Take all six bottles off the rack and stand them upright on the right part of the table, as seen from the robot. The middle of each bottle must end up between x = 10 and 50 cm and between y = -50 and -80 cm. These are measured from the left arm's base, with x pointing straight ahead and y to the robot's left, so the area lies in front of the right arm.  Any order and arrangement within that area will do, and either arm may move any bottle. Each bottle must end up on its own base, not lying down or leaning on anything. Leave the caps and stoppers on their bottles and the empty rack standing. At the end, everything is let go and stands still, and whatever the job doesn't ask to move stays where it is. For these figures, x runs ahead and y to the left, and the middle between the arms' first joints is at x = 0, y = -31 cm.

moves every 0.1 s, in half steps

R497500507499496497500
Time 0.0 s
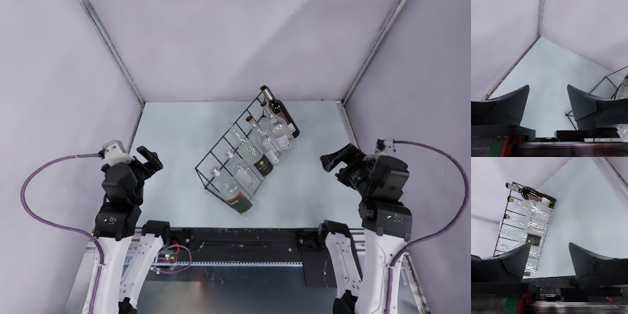C560 R576646333497545589582552477086 L416646341470524592590475536086

R492502514499494497500
R483504532497484492500
R473504549496476489500
R465502572497468483495
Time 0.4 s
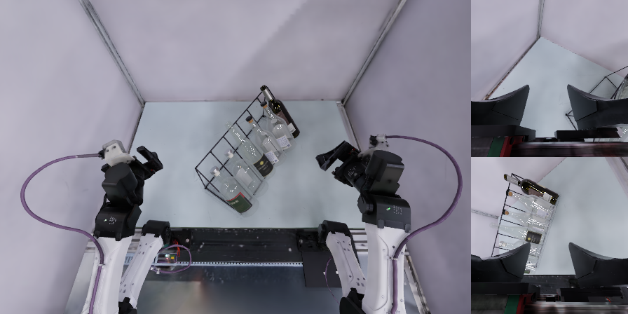C560 R573649337490550586584551480086 L416646341470524592590475536086

R462494584499462478495
R458484591505458474494
R459470594512456473500
R456458596519454473495
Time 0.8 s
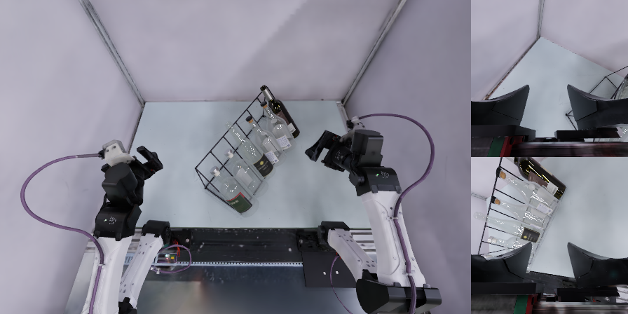C560 R568654349480559578591542492080 L416646341470524592590475536086

R452454595521452474500
R446456594521448474495
R444460593520446476500
R443462591519444478500
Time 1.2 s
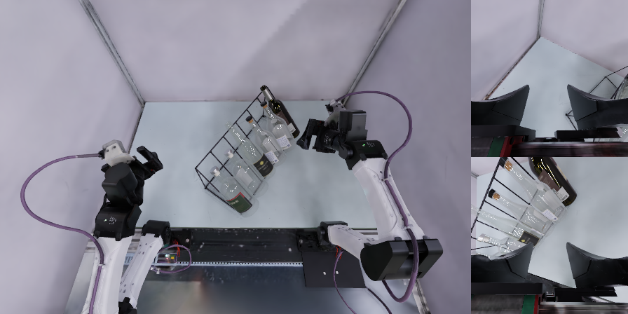C560 R562655362470564571594532511075 L416646341470524592590475536086

R441460590521444479500
R440462589521442479495
R437468585520442481495
R438470584518442480494
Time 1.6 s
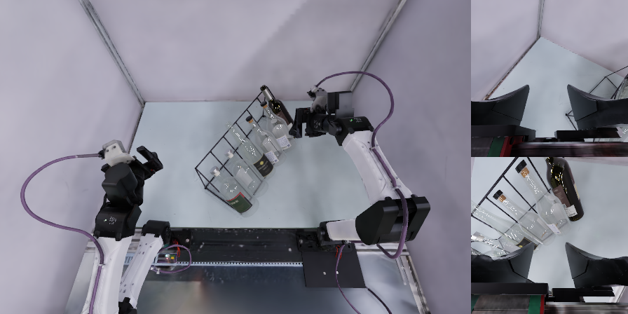C560 R555655377460565564591522534070 L416646341470524592590475536086

R439474580515442481500
R437478575514440480500
R437484570513440482500
R439488562511440481495
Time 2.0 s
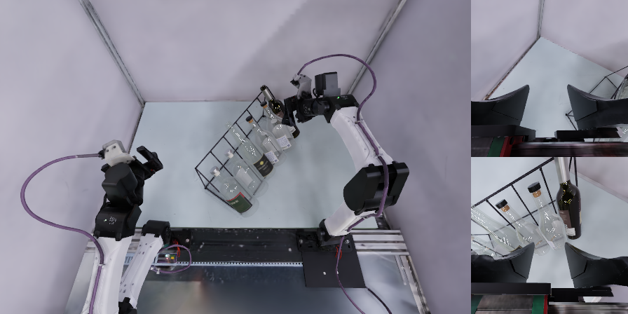C560 R548655391452567556582512555068 L416646341470524592590475536086

R441490552509444484495
R451488535508454488500
R455490521507460490500
R458490514505466494500
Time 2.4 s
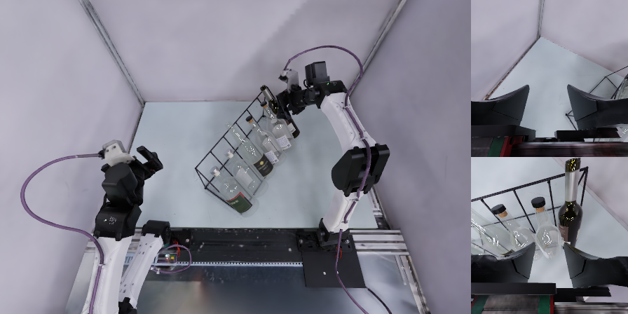C560 R543656400448570549572505570064 L416646341470524592590475536086

R459488512504470495500
R462492511503472497500
R469492501503478499500
R470492497503482499500
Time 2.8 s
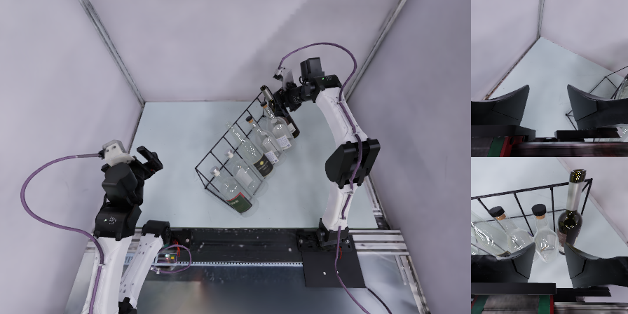C560 R541657403446571545566503575064 L416646341470524592590475536086

R469490497504484502500
R466488502504484502500
R465490504505484502500
R468492503504486502500
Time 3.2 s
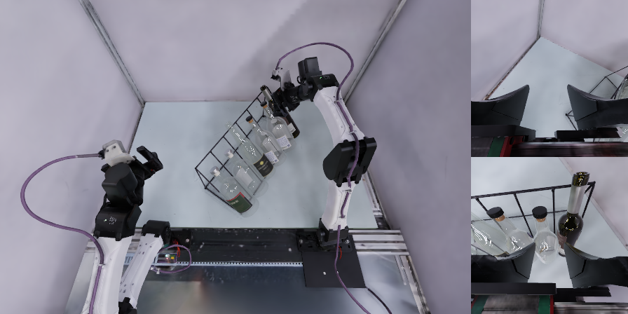C560 R540657405446572544564502577064 L416646341470524592590475536086

R468492498503488503500
R470488497503490503500
R473484496505490504500
R476482495505490504500
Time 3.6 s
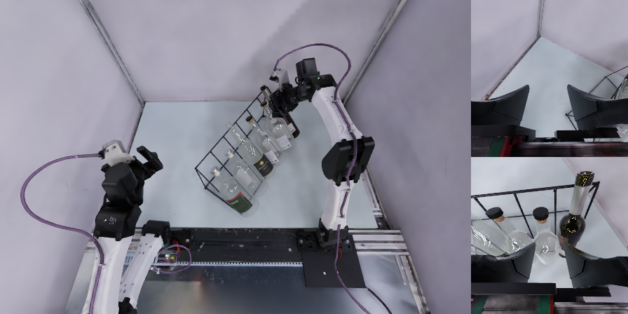C560 R539659405446572542563502577064 L416646341470524592590475536086

R477480496505490504500
R477482496505490504500
R477482496505490504500
R480484495505492504500
R485490495503494503500
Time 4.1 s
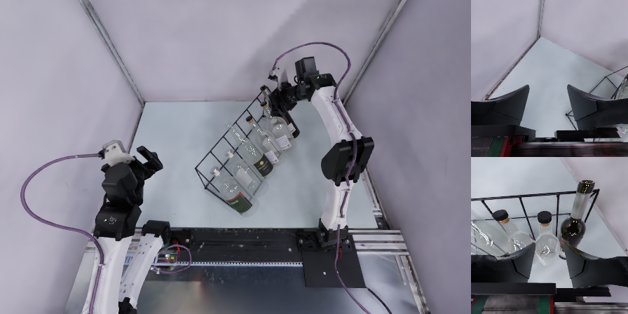C560 R537657405443571542561501579064 L416646341470524592590475536086

R493496497
R498496499
hold
hold
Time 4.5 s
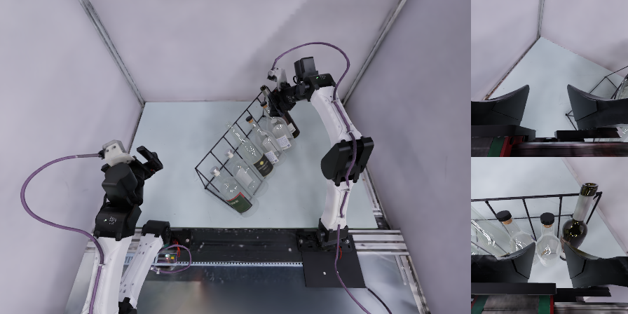C560 R536657404442570541560502580064 L416646341470524592590475536086

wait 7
R490504507500498500492
R480512511500496500492
R467524520500496500489
R454540523498494499493
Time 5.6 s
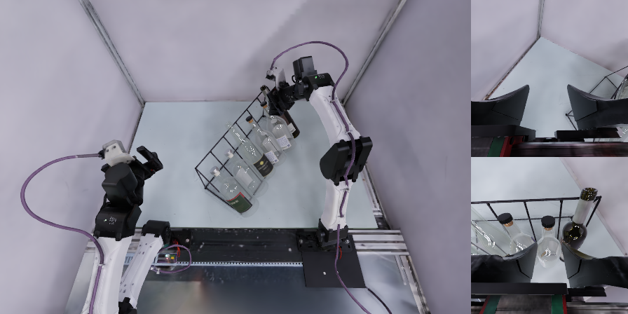C560 R533657405441570541559501581053 L416646341470524592590475536086

R454550529498496499494
R459550532
R471538529
R480526528
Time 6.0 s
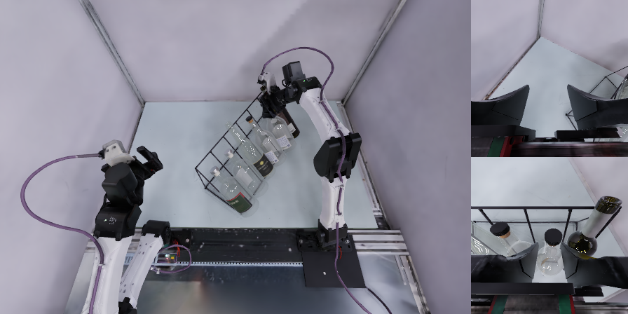C560 R527664408440570538555502583050 L416646341470524592590475536086

R489516524503506499500
R493514519501506498500
R498514514499506497500
R499512513499506497500
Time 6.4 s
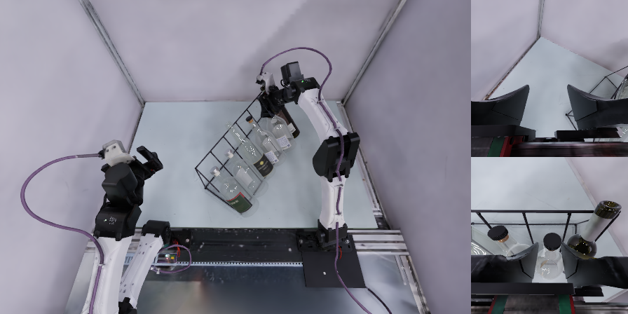C560 R526664409440570539555502583050 L416646341470524592590475536086

R499510513499506497500
R499510511498506499490
R500510509498504499490
R500510504498504499493
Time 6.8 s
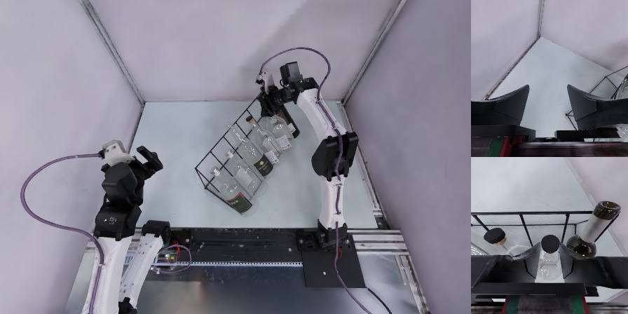C560 R526665410441570539557502582041 L416646341470524592590475536086

R501506503
hold
hold
R501500498500500500460
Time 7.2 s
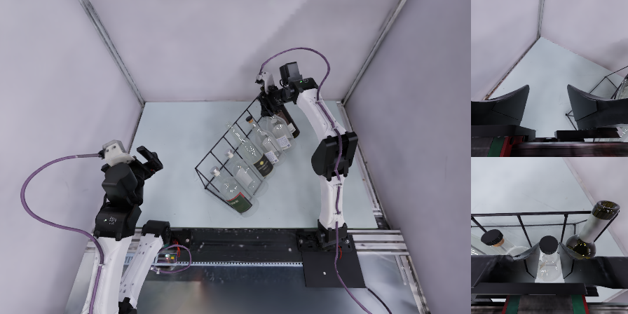C560 R526666410441570540558502582036 L416646341470524592590475536086

R499502497500498500460
R501502498500498500469
R501502498500498500469
R501502498500498500469
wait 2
R501494498501500503490
R501486498503498503490
R502464496507500510490
R503442497510500516490
R510418492518498524490
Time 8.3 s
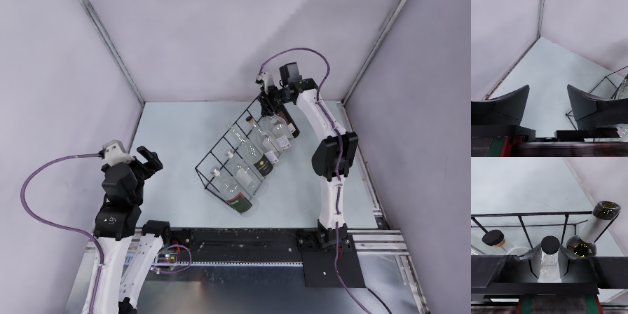C560 R526665410441570541558501582031 L416646341470524592590475536086

R517394486523498532490
R530378474528498539490
R539366467532500545490
R550362459537500548490
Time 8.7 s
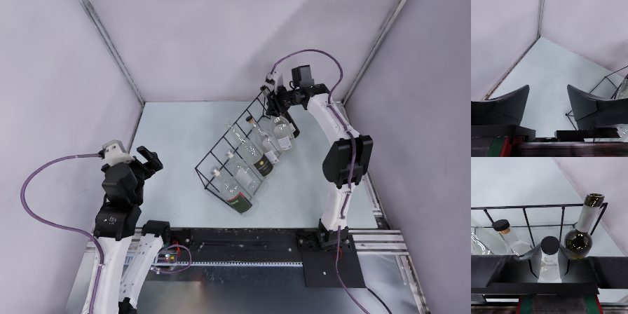C560 R532661407434560545558503581032 L416646341470524592590475536086

R551360455538498551490
R549362454541496550490
R539368458540494547490
R522374466539492540490
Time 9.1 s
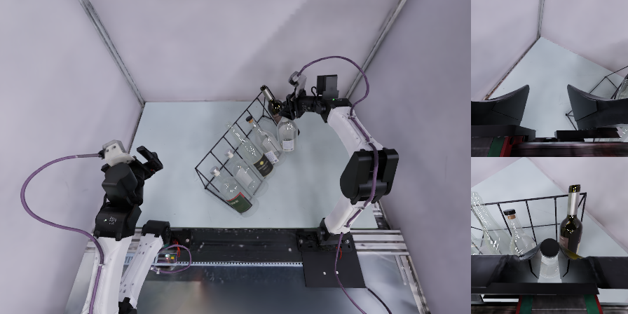C560 R544655401428544554562506578032 L416646341470524592590475536086

R513376471537490535490
R504376471537488530490
R503376470536486527490
R499374469536486523490
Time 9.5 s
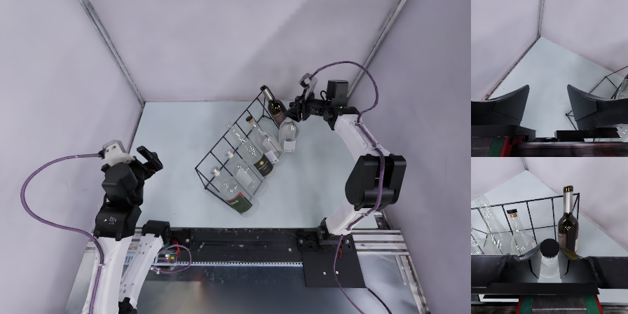C560 R548653399425535557563508577031 L416646341470524592590475536086

R493378473533486519490
R495378472532486517490
R501380470530488516490
R503386470527488512490
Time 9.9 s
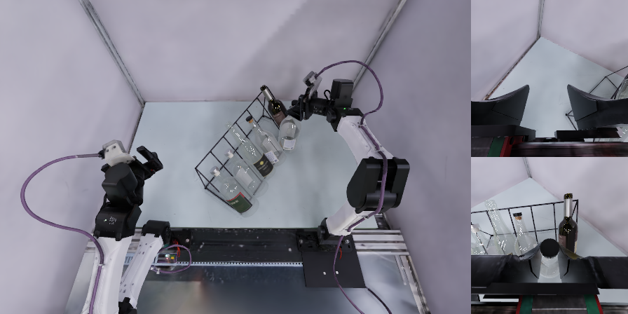C560 R549649398423530557561508579031 L416646341470524592590475536086

R500390471525490512490
R495396473526490510490
R493400477524490509490
R493404477525490507490
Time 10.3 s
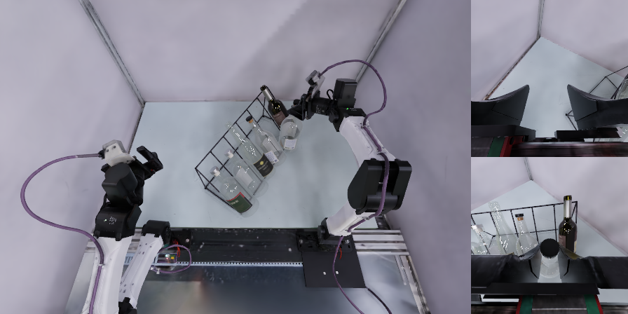C560 R549648397423529557561509579031 L416646341470524592590475536086

R492404479525490507490
R492404479525490507490
R492404479525490507490
R492408479523490506490
R491422485521492507490
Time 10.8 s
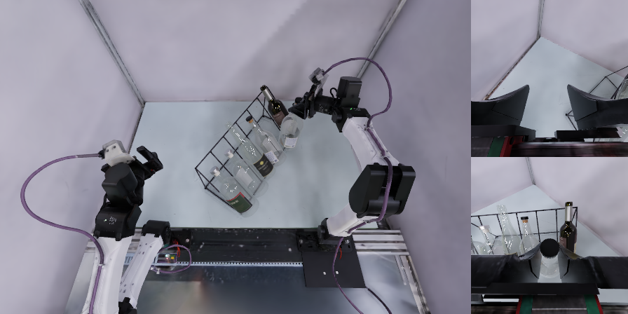C560 R549641394421524556559506581031 L416646341470524592590475536086

R494444495516494503490
R499472506511498501490
R503498512
R507512514
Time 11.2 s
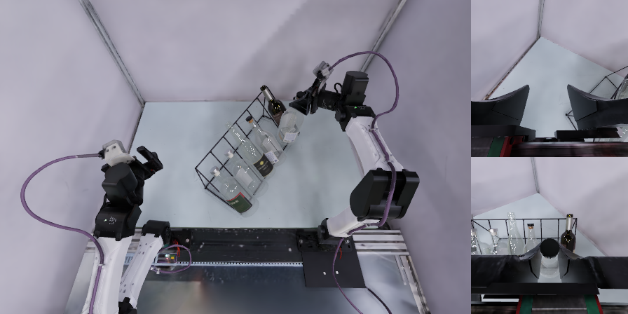C560 R548634393418519554556502583031 L416646341470524592590475536086

R505516513499506497490
R505516513499506497490
R514516513499508497490
R522518510496512498490
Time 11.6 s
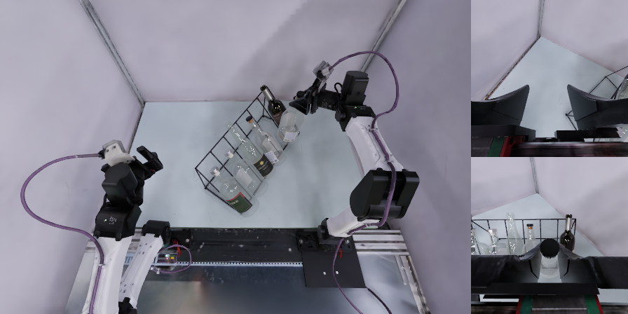C560 R548633394419518555556501583031 L416646341470524592590475536086

R542520508496520498490
R559522505496528500490
R581524500497538501490
R593520494497544501490
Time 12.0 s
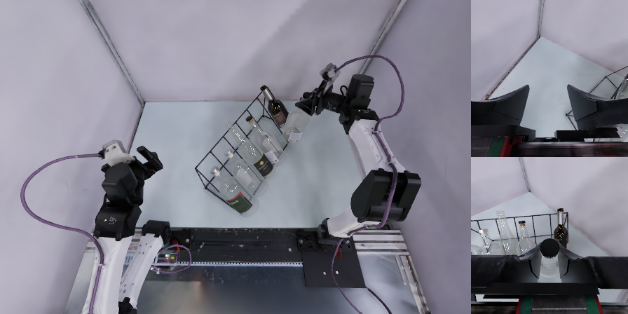C560 R557637395426520564566503575031 L416646341470524592590475536086

R592510491500548500490
R590502495504548500490
R585508502504552500490
R583516505502554501490
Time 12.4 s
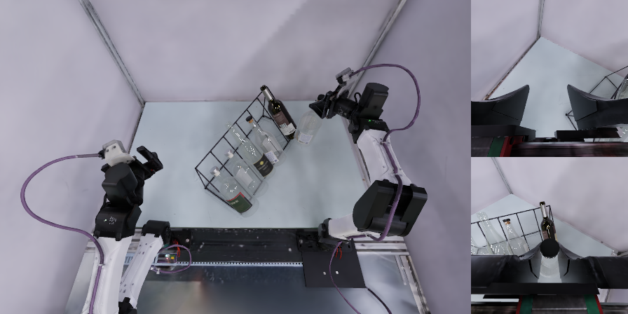C560 R570637394442519579581502559031 L416646341470524592590475536086

R581524511500556500490
R585524512500560500490
R586522513501562498490
R589518512503562499490
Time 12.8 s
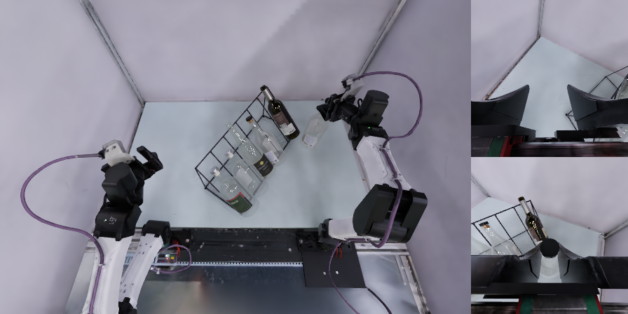C560 R580642395462522590592503538031 L416646341470524592590475536086

R593512512505564498490
R596510511506566496490
R597508509508566497490
R598506507508566497490
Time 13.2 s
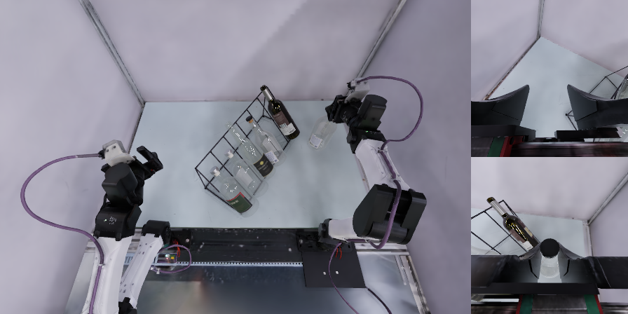C560 R590646397484525596599502516031 L416646341470524592590475536086

R598504507509566495490
R598504507509566495490
R593510508509558495490
R591520509508552497490
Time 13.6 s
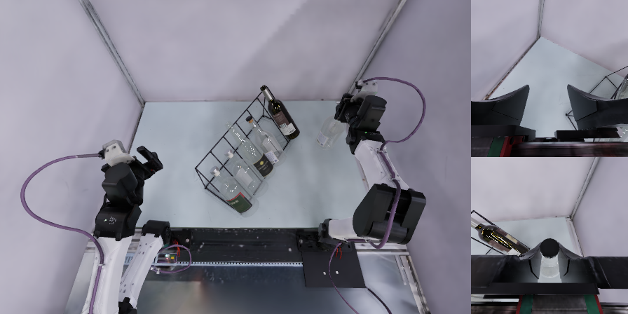C560 R602647397512524596599500488031 L416646341470524592590475536086

R582534509505540498490
R573542509503530499490
R564542505503522499490
R551536504503518497490
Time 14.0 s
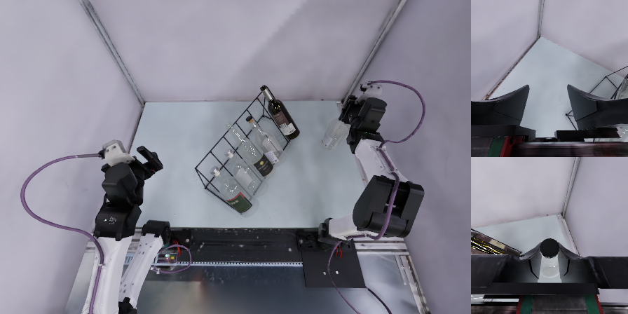C560 R609651398521525595598500478031 L416646341470524592590475536086

R534532502505512498490
R524532505506510496490
R516524503508508497490
R514524504506508496490
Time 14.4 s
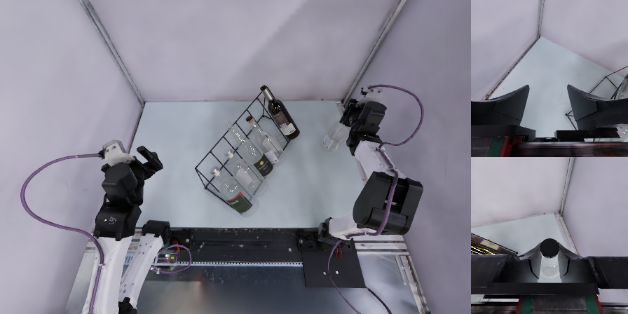C560 R612656398523525594597500476031 L416646341470524592590475536086

R514522502506508496490
R514522502506508496490
R514524502506508496490
R514528502505508498490
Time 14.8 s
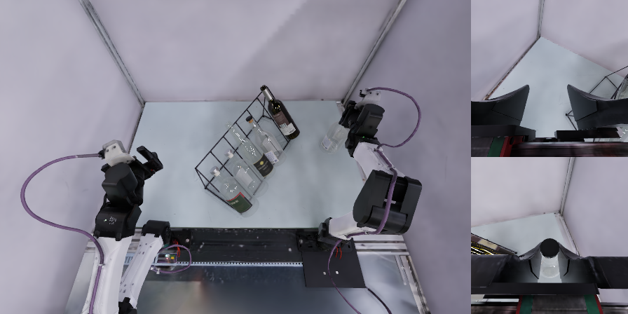C560 R613658398523524594597500476031 L416646341470524592590475536086

R513524501505508498490
R513528500503508499490
R512530499501508498490
R512530497500508500490
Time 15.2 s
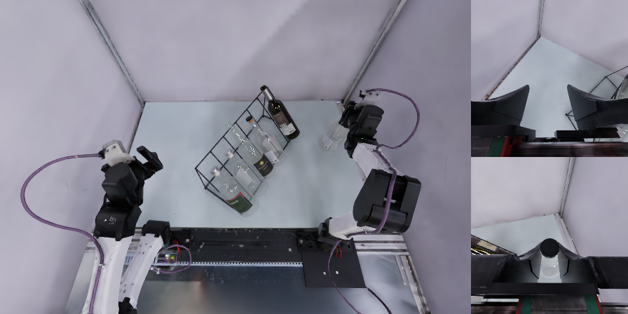C560 R613658399524522595597500476031 L416646341470524592590475536086

R512530497500508500490
R512530497498508499490
R512530497498508499490
R511530496498508499490
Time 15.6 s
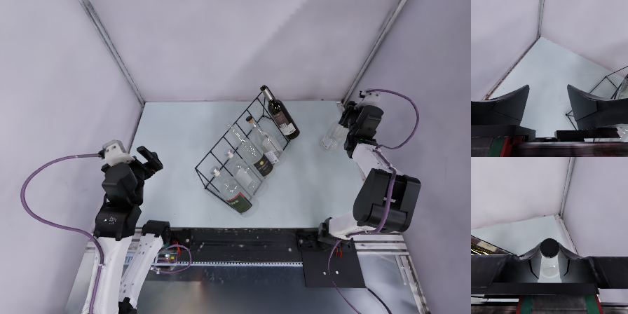C560 R613658399524520595597500476031 L416646341470524592590475536086

R511530494497508501490
R510530493495508502490
R507530494492506503490
R505530494490504502490
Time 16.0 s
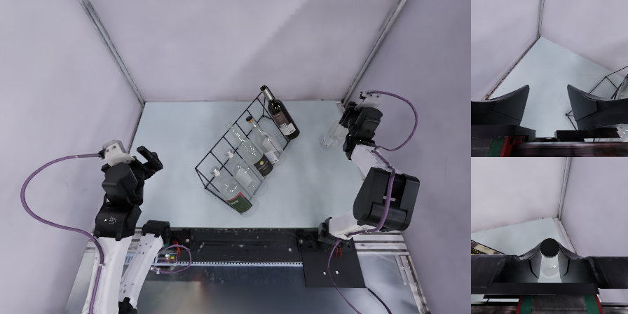C560 R614658399526517595596500473031 L416646341470524592590475536086

R501530494488502501490
R499528493488500501490
R499528493488500501490
R499528493488500501490
R499528493488500501490
R499528493490500502490
R499526493490500502490
R499526493490500502490
R499526493490500502490
R499526493490500502490
R499526493490500502490
R498524495490500502490
R498524495490500502490
R498524495490500502490
R498514495490500502521
R498504495490500502521
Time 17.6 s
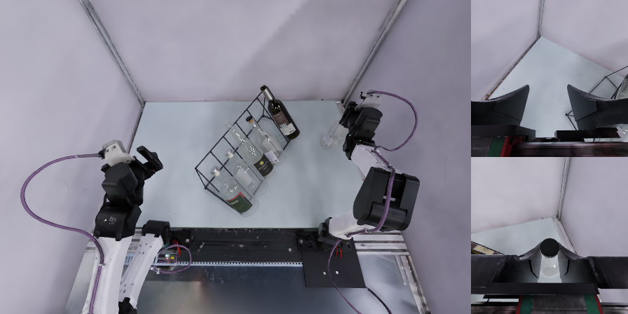C560 R614660398527520594596500472040 L416646341470524592590475536086

R498504495490500502537
R498474504505498498519
R500452513515498496512
R500438520522496495500
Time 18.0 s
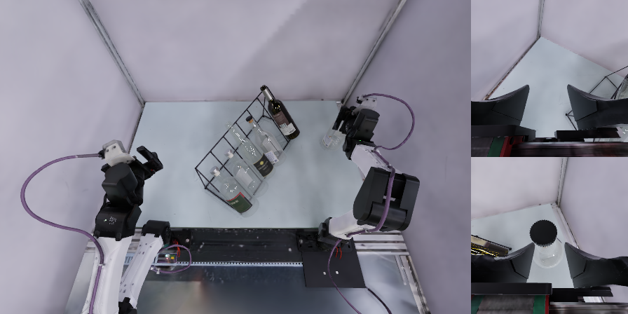C560 R614667395528532591596500471068 L416646341470524592590475536086

R499434522522496495500
R499434522525496494500
R498432514522496495500
R497430507522496495500
R491428487517496497500
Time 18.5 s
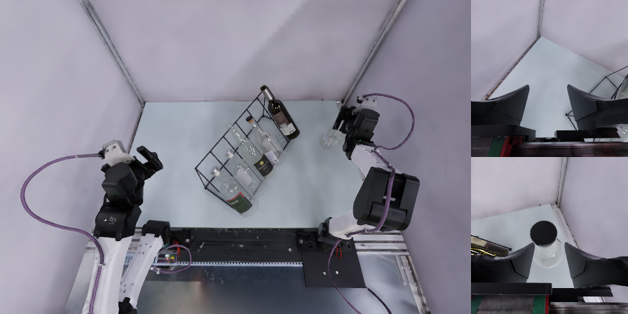C560 R614666396528531591596500471068 L416646341470524592590475536086

R485422467515496496500
R476420447510496498500
R466430436504496500500
R452454447497494503500
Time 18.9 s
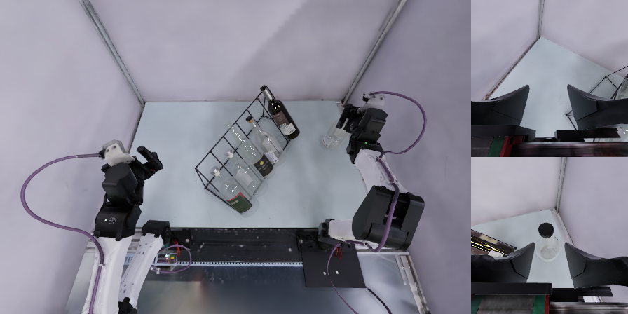C560 R612655388528526592596500471068 L416646341470524592590475536086

R440472464492492503500
R418486491488488503500
R412482510488488503500
R413468526492486498500
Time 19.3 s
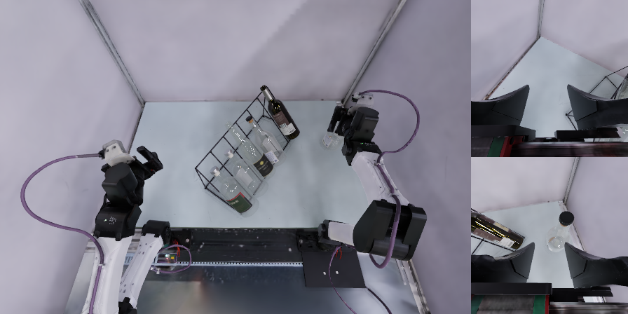C560 R600655386521535591598498478068 L416646341470524592590475536086

R419458538497484497500
R420470545494482493500
R419484547492478490500
R418486548493476486500
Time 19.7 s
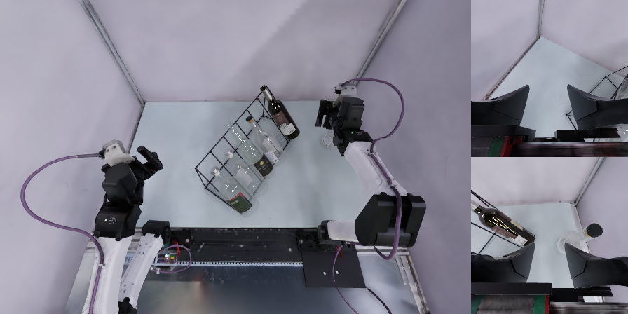C560 R587654392512540591599494489068 L416646341470524592590475536086

R418482550494474484500
R418478550497472483500
R416476554497470483500
R415476551497470483500
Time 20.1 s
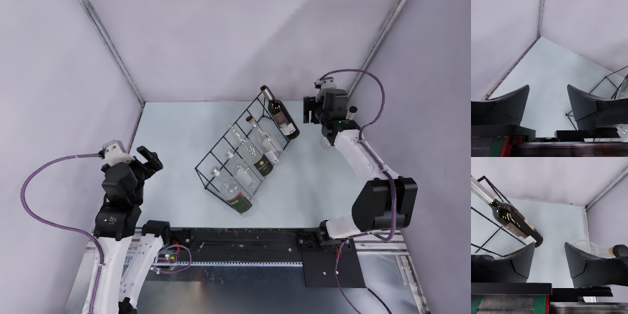C560 R575655399503546589599486504068 L416646341470524592590475536086

R412478552497468483500
R409480551499466484500
R407482550498466486500
R405482549498464486496
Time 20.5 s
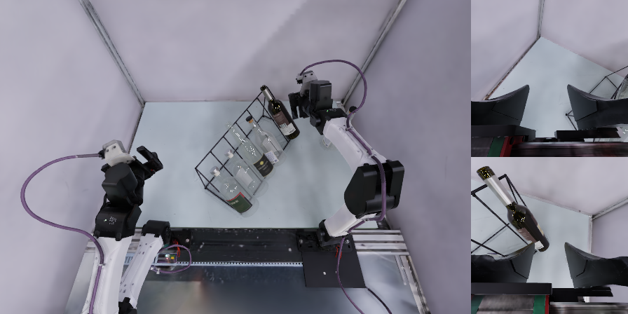C560 R563655407495551586596478519067 L416646341470524592590475536086

R402482550498464486500
R401482547498462486500
R400484546498462486500
R406486543498464486500
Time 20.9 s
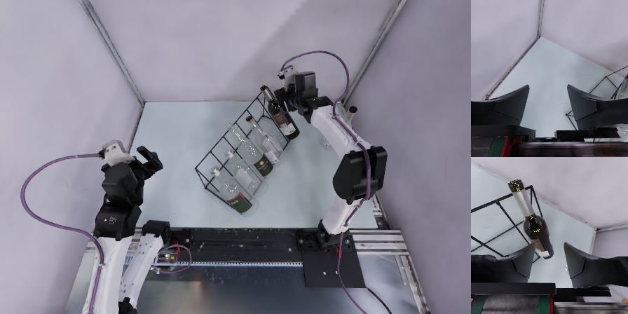C560 R551655415486555582589472534065 L416646341470524592590475536086

R415488536499466488500
R428488527500470491500
R439488523501476494500
R448486522502480495500
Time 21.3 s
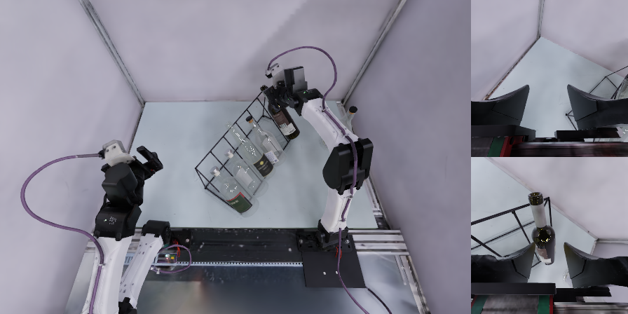C560 R543657419480558579583467545065 L416646341470524592590475536086

R451484521503482497500
R455486517503484499500
R462484511504486502500
R466484513505488502500
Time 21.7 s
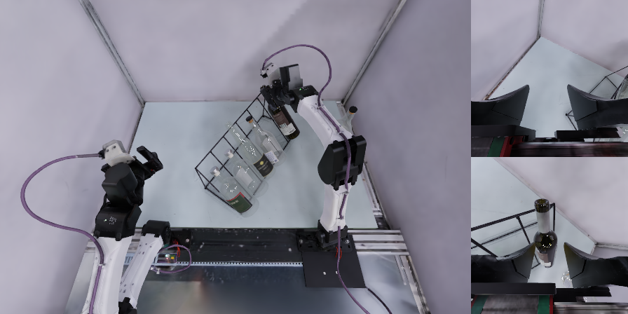C560 R540658421478560577580466550065 L416646341470524592590475536086

R465484515505490502500
R463484518506490505500
R467484515506492505500
R468486512506492505500
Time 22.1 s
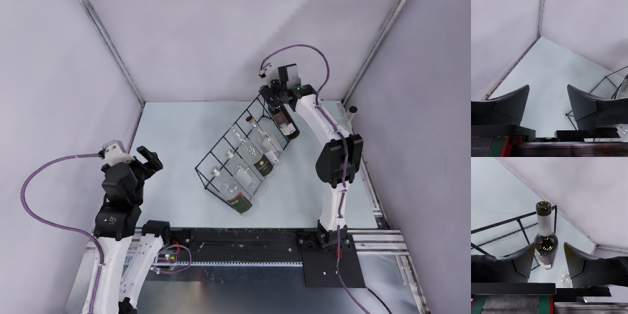C560 R539659423478561576579466551065 L416646341470524592590475536086

R470482513506492505500
R471478511508492506500
R471476511508492506500
R471478506508494506500
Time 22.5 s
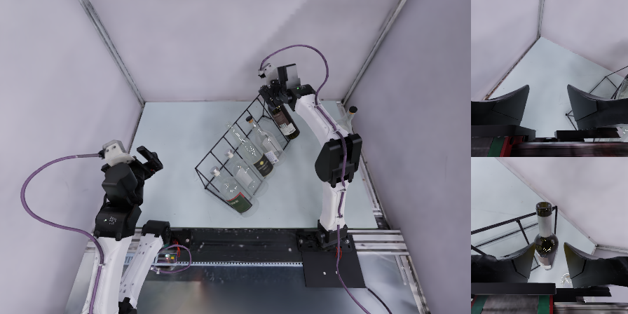C560 R539659423478561576579465551065 L416646341470524592590475536086

R473476507508494506500
R473476507508494506500
R474478508508494506500
R481480509506496505500
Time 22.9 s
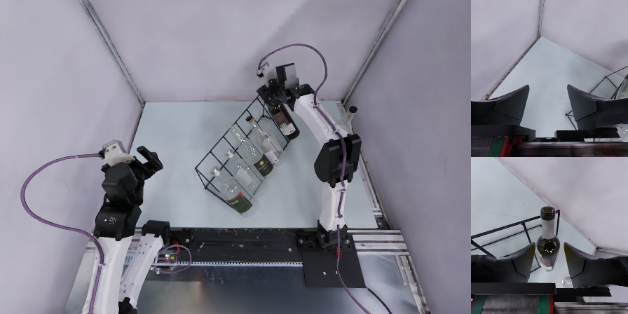C560 R536658423475560576578466552065 L416646341470524592590475536086

R490488508505498504500
R498494505
R501498503
hold
